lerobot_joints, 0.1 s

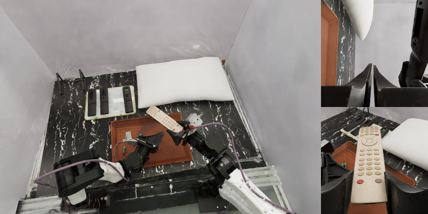R joints 31 35 22 11 -12 1, 234 -121 228, 73 68 -2, 68 -73 0, 48. L joints -68 105 29 75 -40 -90, 240 -66 142, 89 -46 0, 0 -1 100, 0. Camera -83 -50 917, 52 -3 -85, -8 -100 -1
{"right_j1.pos": 30.8, "right_j2.pos": 34.7, "right_j3.pos": 22.4, "right_j4.pos": 11.2, "right_j5.pos": -11.5, "right_j6.pos": 0.6, "right_grip.pos": 54, "left_j1.pos": -68.1, "left_j2.pos": 105.5, "left_j3.pos": 29.3, "left_j4.pos": 75.5, "left_j5.pos": -40.4, "left_j6.pos": -89.9, "left_grip.pos": 0}

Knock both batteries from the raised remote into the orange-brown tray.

{"right_j1.pos": 25.8, "right_j2.pos": 35.7, "right_j3.pos": 21.7, "right_j4.pos": 13.0, "right_j5.pos": -17.0, "right_j6.pos": 18.1, "right_grip.pos": 7, "left_j1.pos": -72.6, "left_j2.pos": 100.7, "left_j3.pos": 28.6, "left_j4.pos": 71.7, "left_j5.pos": -48.5, "left_j6.pos": -89.3, "left_grip.pos": 45}
